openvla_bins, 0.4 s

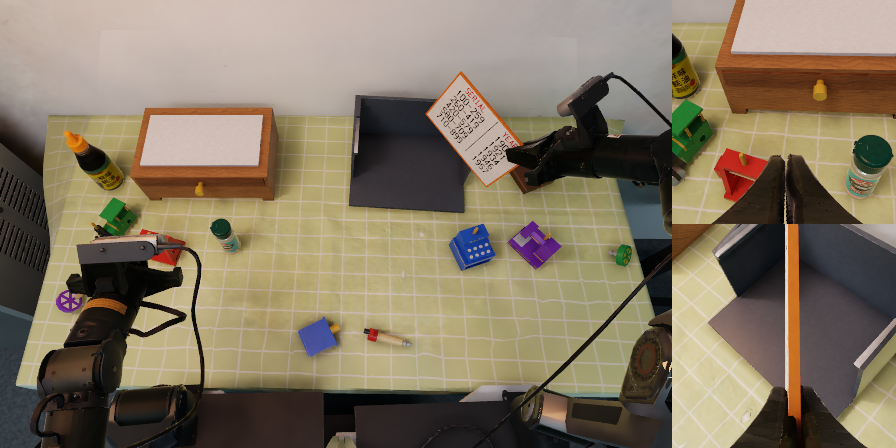R 281 -110 697, -55 -16 82, 75 -53 40, 4. L -288 37 658, -9 -54 84, 100 -5 8, 0. Camera 861, -1 -40 -91

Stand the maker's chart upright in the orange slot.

129 135 156 121 121 130 0 128 128 128 128 128 128 0
